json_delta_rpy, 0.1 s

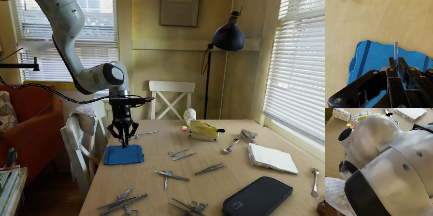R 456 151 64, -3 -45 -89, -100 0 4, 8. Camera 252 -579 432, 43 86 -27, 90 -44 3

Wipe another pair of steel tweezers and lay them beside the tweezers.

{"arm": {"position": {"x": -0.4, "y": 0.3, "z": -0.3}, "grip": 0.00}}
